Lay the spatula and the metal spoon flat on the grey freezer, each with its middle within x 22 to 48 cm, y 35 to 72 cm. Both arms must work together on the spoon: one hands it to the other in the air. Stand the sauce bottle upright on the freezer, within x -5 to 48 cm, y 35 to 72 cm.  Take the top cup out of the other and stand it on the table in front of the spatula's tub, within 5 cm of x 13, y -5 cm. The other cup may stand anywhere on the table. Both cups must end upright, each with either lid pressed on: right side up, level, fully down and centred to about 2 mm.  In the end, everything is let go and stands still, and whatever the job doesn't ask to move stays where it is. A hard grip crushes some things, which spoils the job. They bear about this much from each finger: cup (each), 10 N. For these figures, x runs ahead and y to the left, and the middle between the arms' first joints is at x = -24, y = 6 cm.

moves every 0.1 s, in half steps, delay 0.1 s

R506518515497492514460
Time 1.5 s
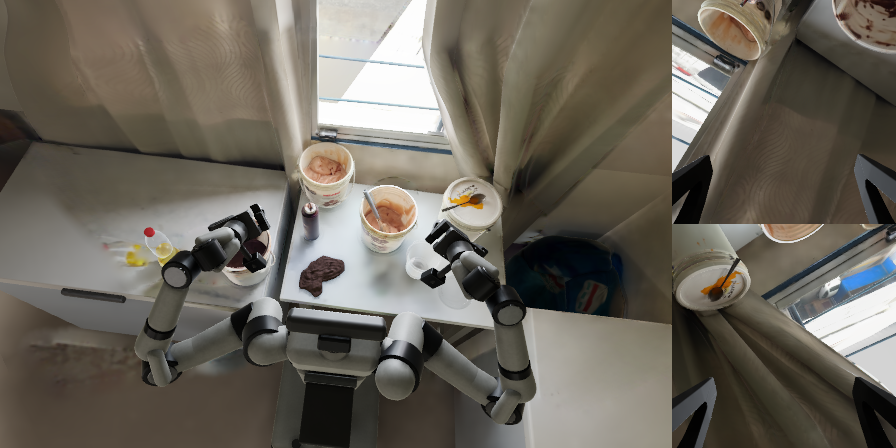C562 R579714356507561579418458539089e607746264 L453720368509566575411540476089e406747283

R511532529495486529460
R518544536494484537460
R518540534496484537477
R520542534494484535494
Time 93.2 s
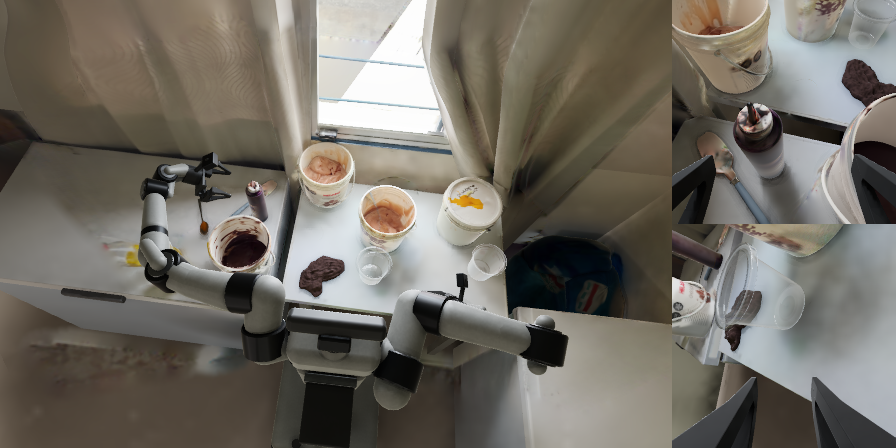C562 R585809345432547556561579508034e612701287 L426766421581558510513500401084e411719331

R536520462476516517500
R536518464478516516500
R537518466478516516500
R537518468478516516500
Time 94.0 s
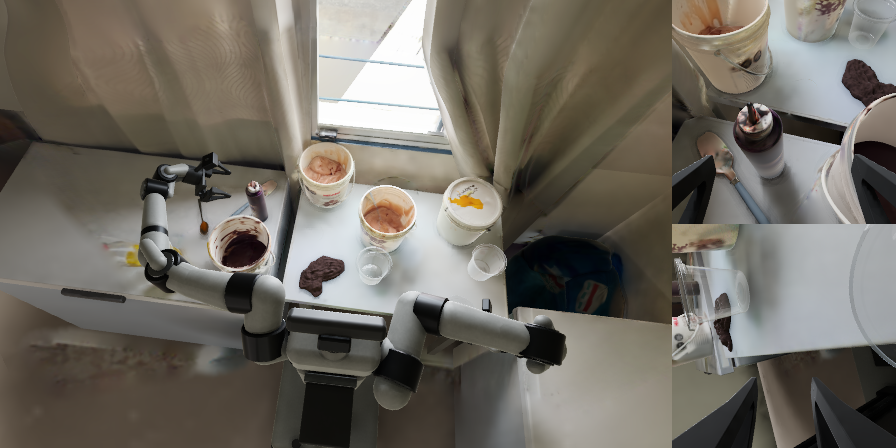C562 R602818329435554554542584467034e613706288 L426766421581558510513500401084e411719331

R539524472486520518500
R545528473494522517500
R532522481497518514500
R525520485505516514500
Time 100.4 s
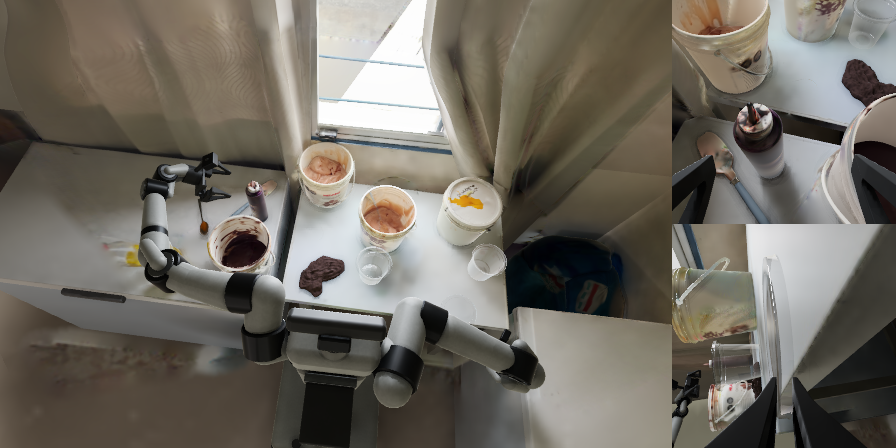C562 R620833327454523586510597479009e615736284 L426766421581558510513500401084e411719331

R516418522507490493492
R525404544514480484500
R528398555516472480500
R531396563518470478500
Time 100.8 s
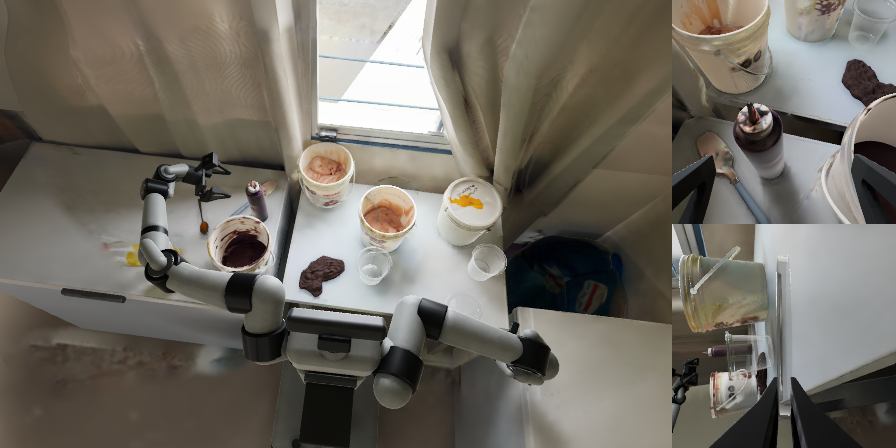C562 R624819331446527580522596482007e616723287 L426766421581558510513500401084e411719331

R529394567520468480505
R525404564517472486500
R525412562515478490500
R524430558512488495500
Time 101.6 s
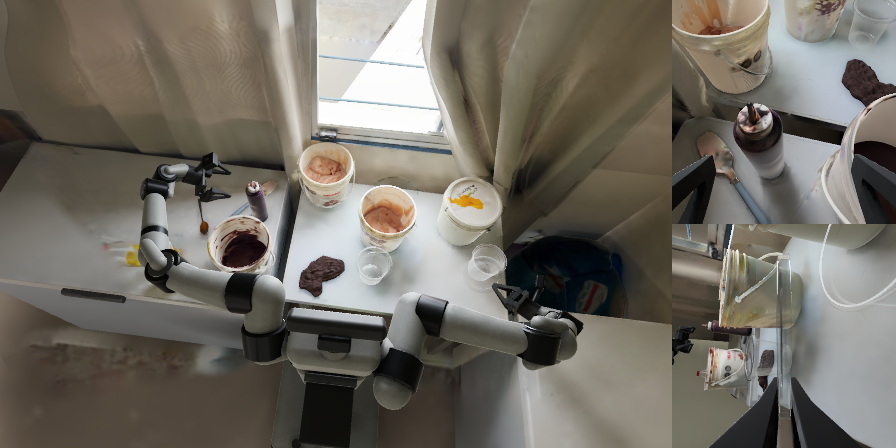C562 R636796353436528572537593496007e616715290 L426766421581558510513500401084e411719331

R522502552498522522500
R521506550499524524500
R514510541498522522500
R512506535502518518500
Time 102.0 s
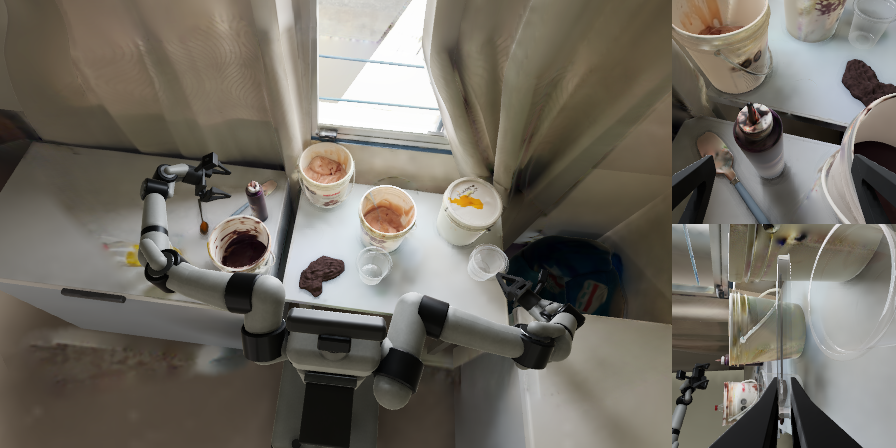C562 R641798362446525580524596487007e617724290 L426766421581558510513500401084e411719331

R504496524503510512500
R504490522505508510500
R508490523503510510500
R509490525505510510500
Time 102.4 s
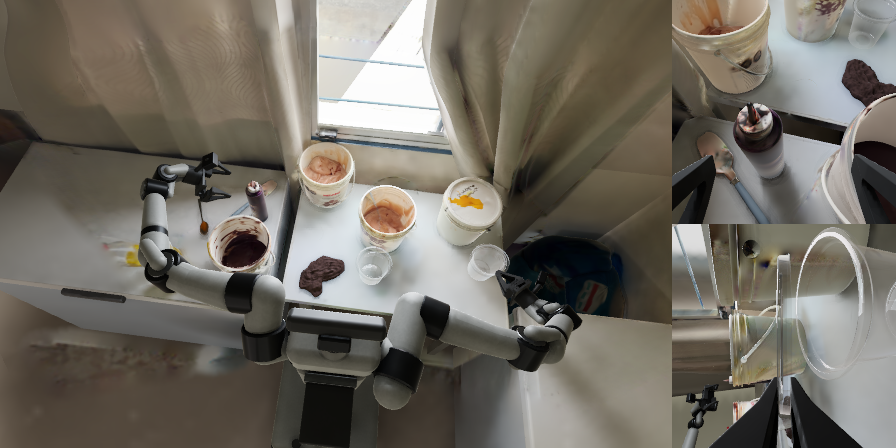C562 R643801364451524583517597482007e617730290 L426766421581558510513500401084e411719331

R507488525505508510500
R506486523505508510500
R506486523505508508500
R506486523507508507500
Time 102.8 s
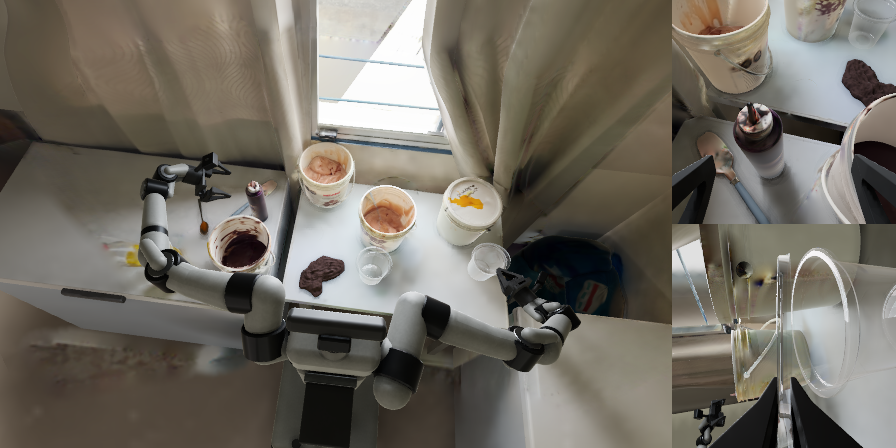C562 R644803367454524586512597480007e616734291 L426766421581558510513500401084e411719331

R504482520507504505500
R501482514507502505500
R501480512506500503500
R501480510508500501500
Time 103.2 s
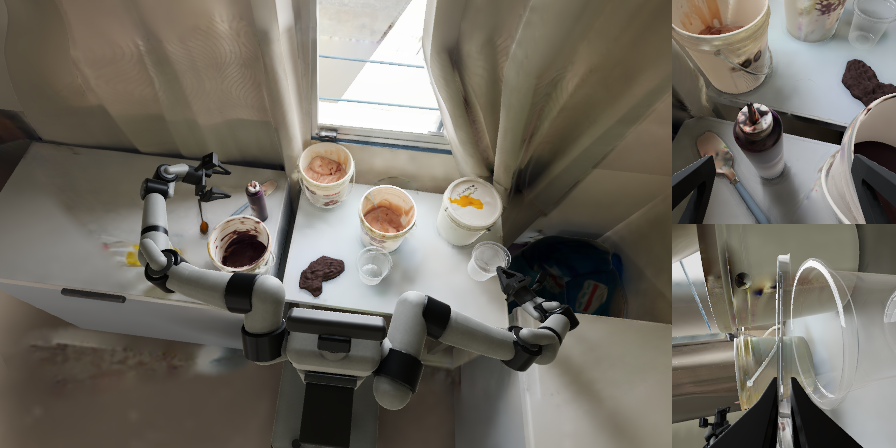C562 R645803368456522587510597480007e616735291 L426766421581558510513500401084e411719331

R501482510506500501500
R501482508506500503500
R499486506
R499490506
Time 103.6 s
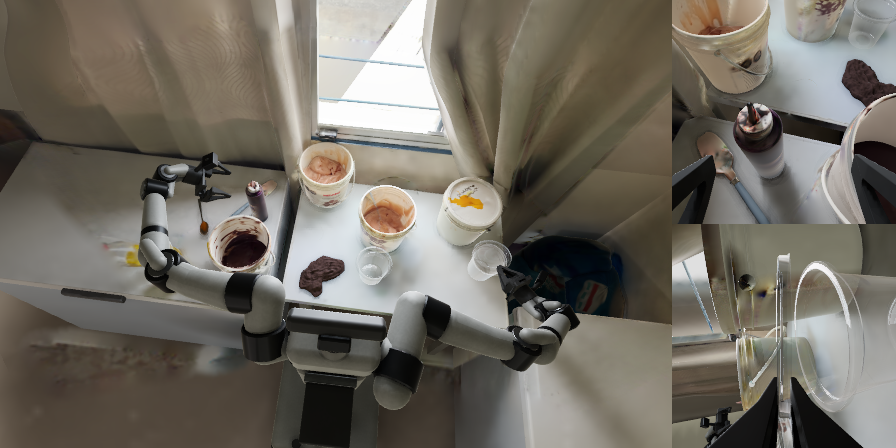C562 R645801369456521587509598481007e616735291 L426766421581558510513500401084e411719331

R500496502
R500496502
hold
hold
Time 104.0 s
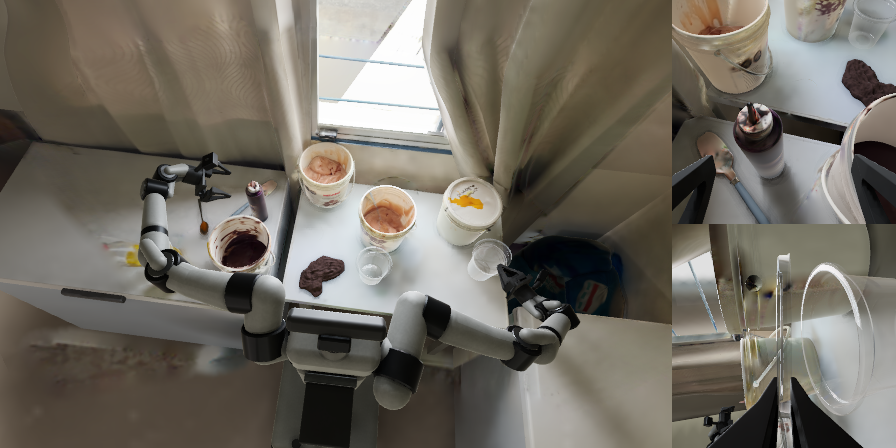C562 R645801369456520587509598482007e616736292 L426766421581558510513500401084e411719331

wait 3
R496510502
R492522503
R492528501
R496526500
R502516496
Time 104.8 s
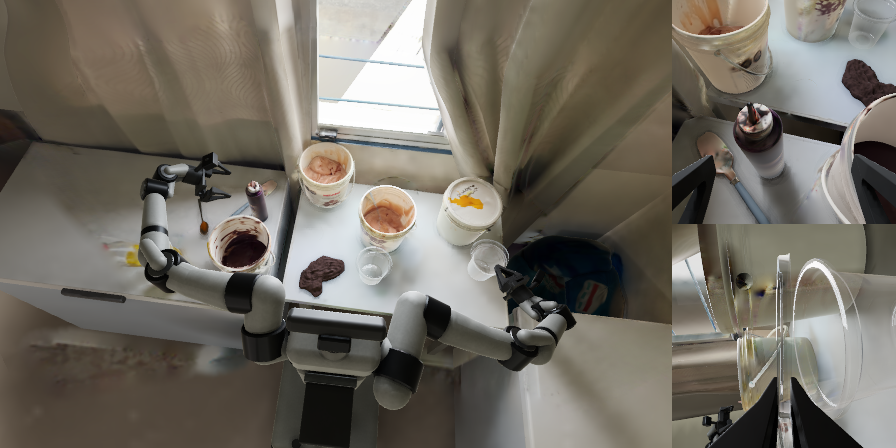C562 R644805370456520587509598483007e615739292 L426766421581558510513500401084e411719331

R503510494
R507504489
R507504485
R501502490500500500514
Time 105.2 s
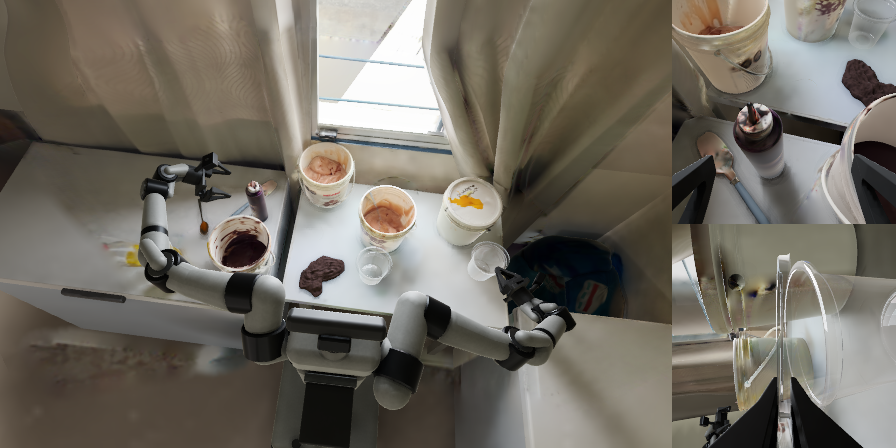C562 R645805369455519588509598484007e615740292 L426766421581558510513500401084e411719331

R501504494498500498511
R502504496498500498508
R498506496
R498506496
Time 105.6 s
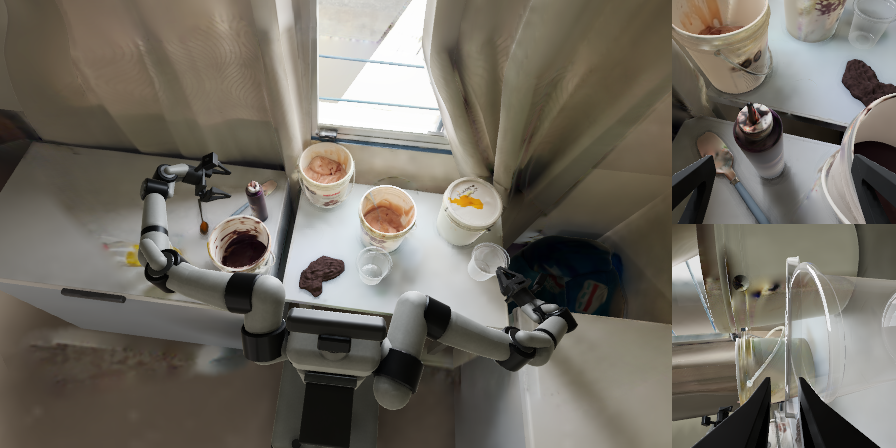C562 R645804368456519588509598483017e615740292 L426766421581558510513500401084e411719331

R498508496
R505504485
R509500475
R515496468
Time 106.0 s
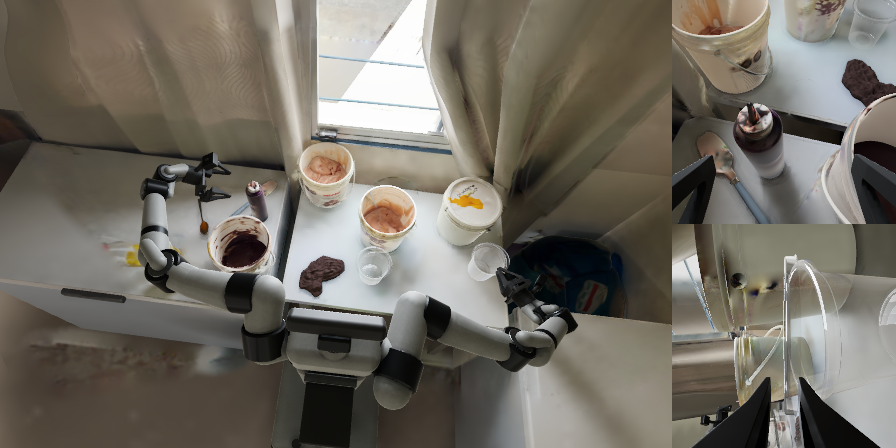C562 R646805366456519588509598483017e615739291 L426766421581558510513500401085e411719331

R515492470
R510484479
R507474489
R501466506500500498483
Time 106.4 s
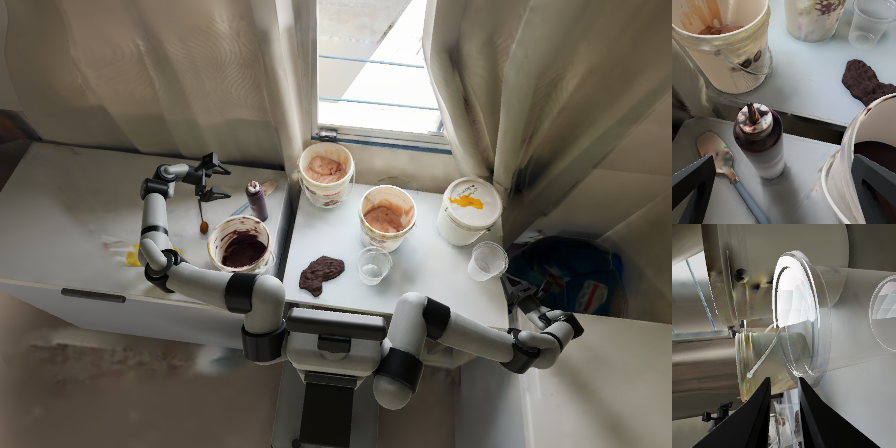C562 R648802362456520587509598482017e616735290 L426766421581558510513500401085e411719331

R499468512498500496483
R493490529485500492494
R491502547478500486500
R487504554479500488500
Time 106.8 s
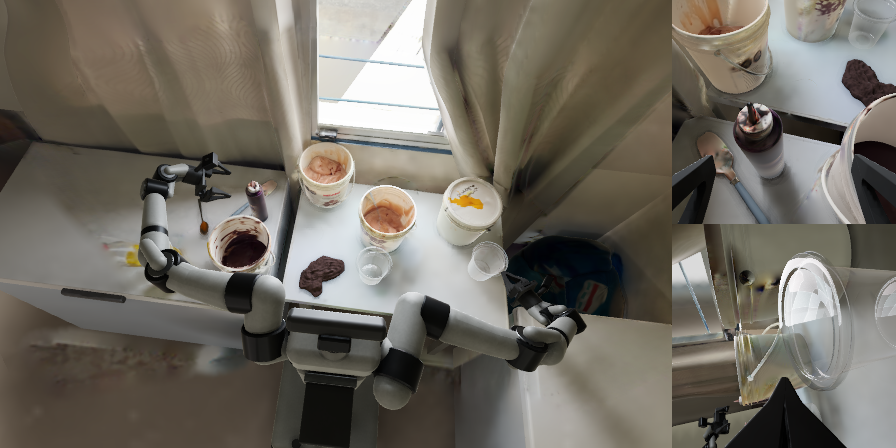C562 R646800366457530585513595473000e616729291 L426766421581558510513500401085e411719331

R489504545483500490500
R486508536485500493500
R488506521492498497500
R492504517494500499500
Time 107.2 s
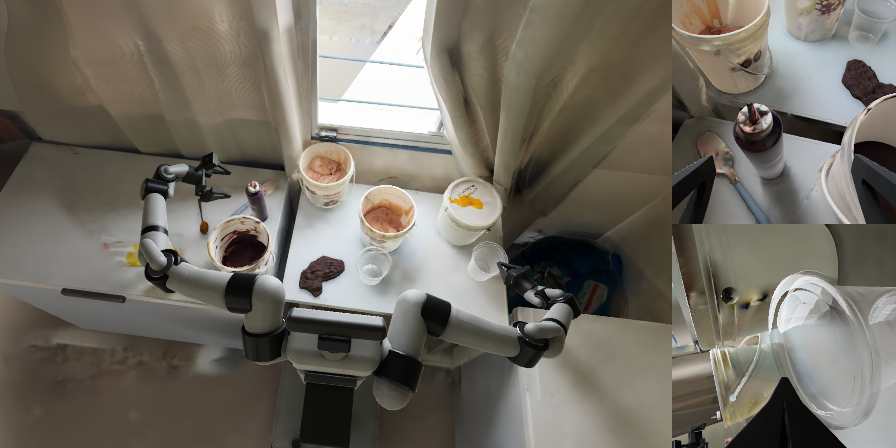C562 R645801373460541582519591463000e616728293 L426766421581558510513500401085e411719331

R494506517492500497500
R494500521494500497500e496494519
R492500519494500499500e494494521
R496496521496500496500
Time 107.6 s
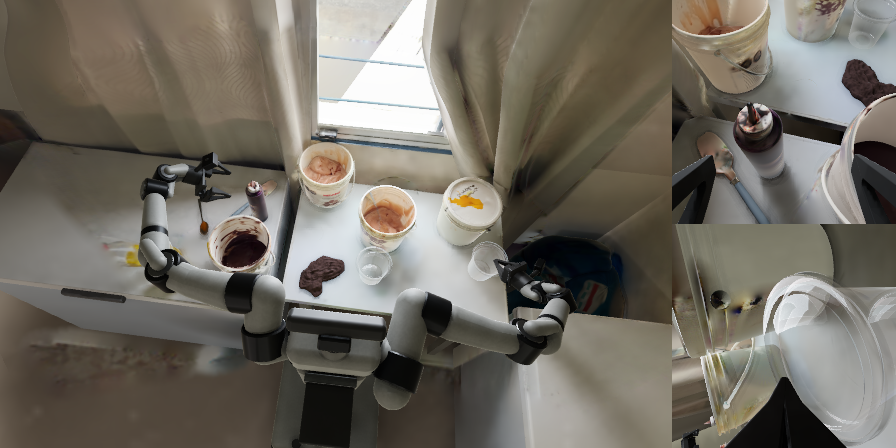C562 R643804375461547579520588458000e616728295 L426766421581558510513500401085e411719331

R499492524495500494500
R498502516494500497500
R495504511
R498502504
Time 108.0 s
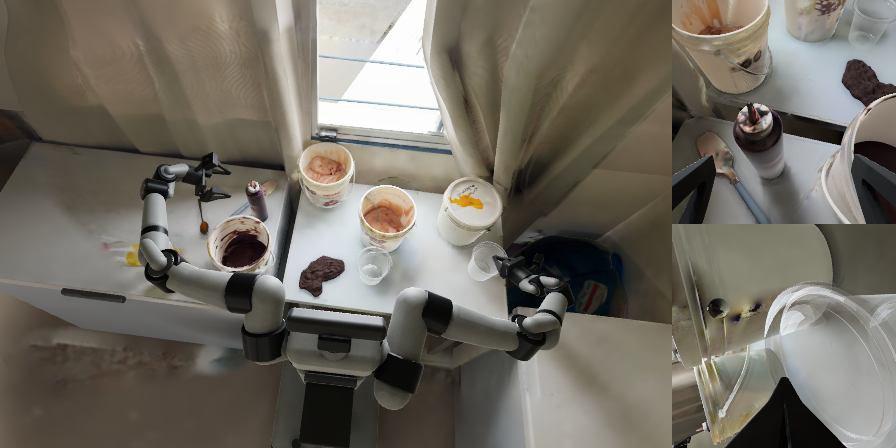C562 R643804379461550578522587455000e615728296 L426766421581558510513500401085e411719331

hold
hold
hold
hold
hold
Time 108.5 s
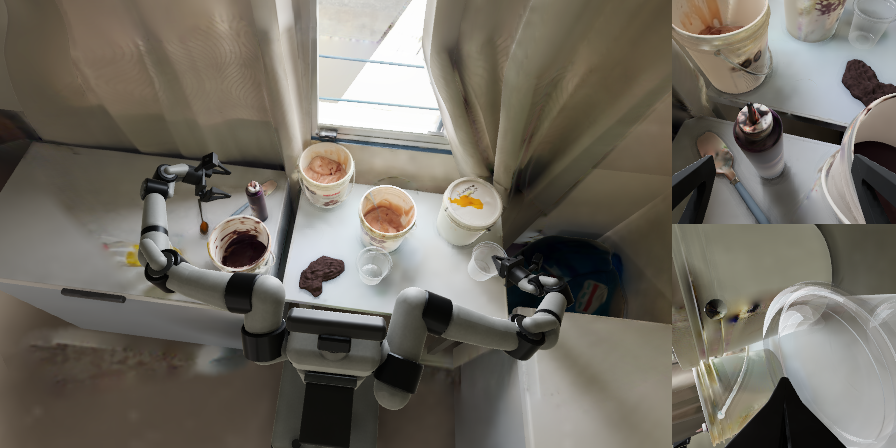C562 R643804379462550578522586455000e615728297 L426766421581558510513500401085e411719331

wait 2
R498510504
R497520508
R494522505
R492520501
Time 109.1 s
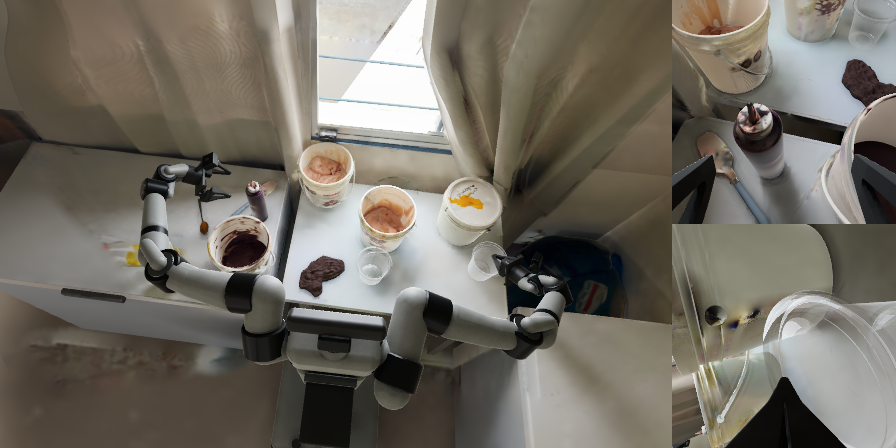C562 R643805380462549578522587456000e615730297 L426766421581558510513500401085e411719331

R498518500
R500518498
R496520496
R495520494
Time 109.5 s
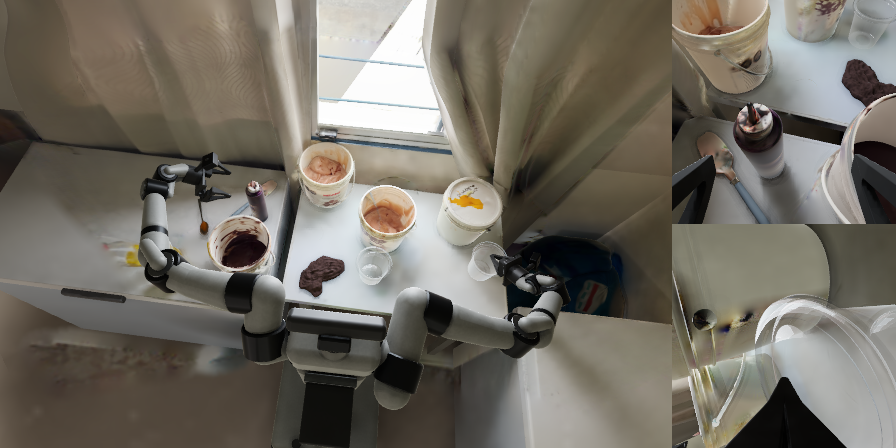C562 R643807381462550578523587456000e614733299 L426766421581558510513500401085e411719331

R498516496e495502511
R498518496e495502511
R496518496
R492512501
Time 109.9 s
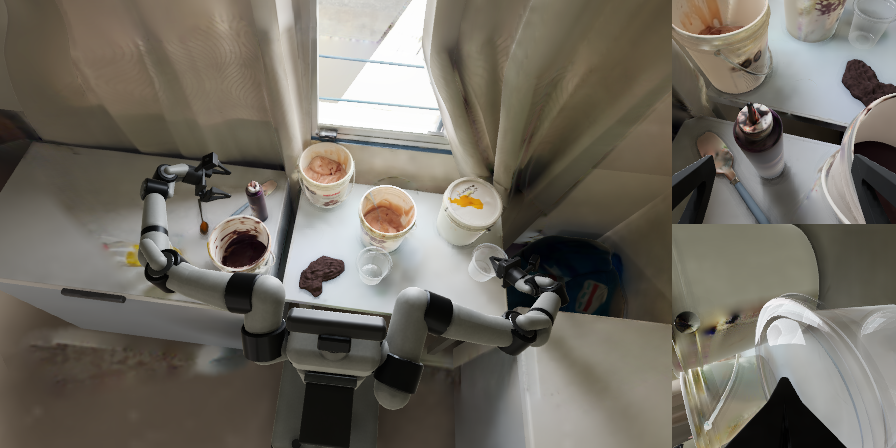C562 R643809381463550578523587455000e614734300 L426766421581558510513500401085e411719331

R494510497
R493510495
R495510494
R495510494
R493510495
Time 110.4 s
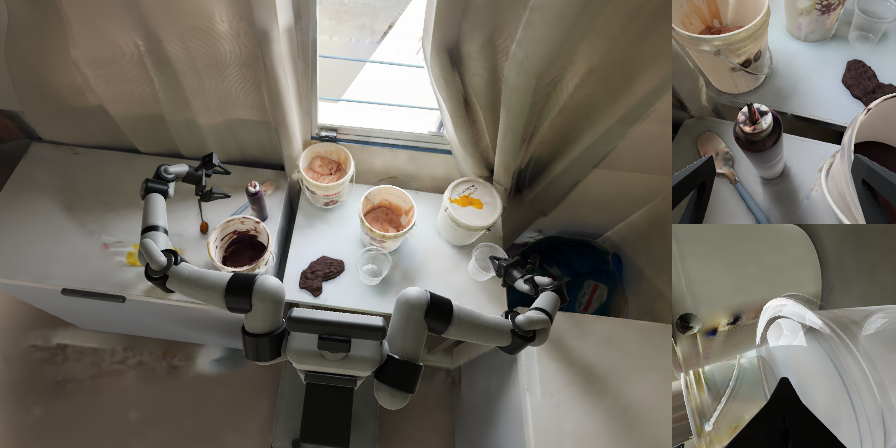C562 R643809381462550578523587456000e614734300 L426766421581558510513500401085e411719331

R496508496
R496508496
R496508496
R496508496
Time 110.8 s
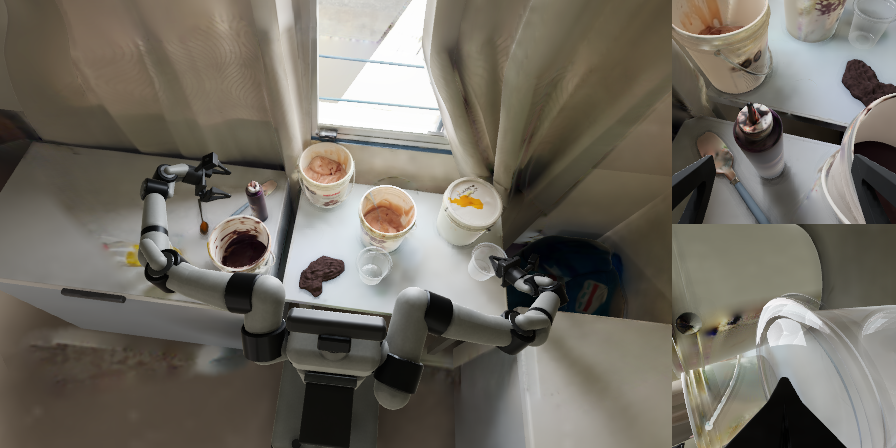C562 R643810381462549578523587456000e614734300 L426766421581558510513500401085e411719331

R498506496
R498506496
R498506496
R498506496
R500506496
R500504496
R498504498
R498504498
R500504496
R500504496
R500504496
R500494496
R500484496
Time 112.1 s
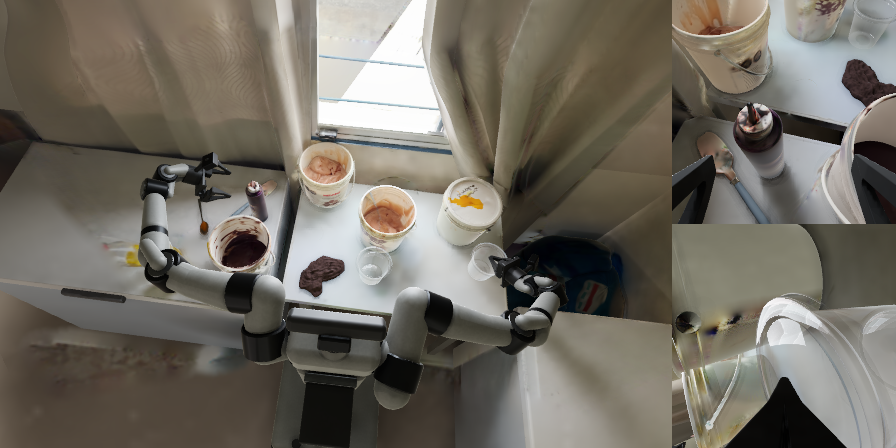C562 R643810381462549578522587456000e614734300 L426766421581558510513500401085e411719331

R504474496
R512464499
R517448494502502496540
R525434491504502496540
